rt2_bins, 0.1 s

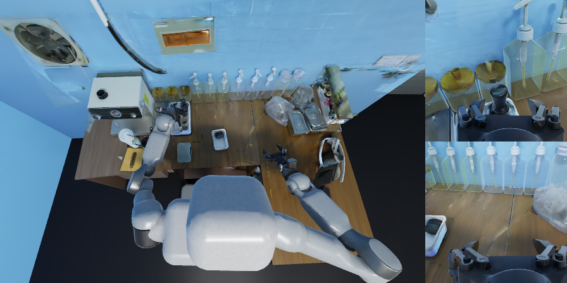R 416 -340 213, 79 21 -58, 25 -97 0, 89. L 733 213 158, 81 -17 -56, -24 -97 -4, 74. Camera 44 -6 1276, 35 1 -94, 1 -100 0

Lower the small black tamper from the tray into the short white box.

0 128 128 128 128 128 128 0 131 131 126 127 129 133 43
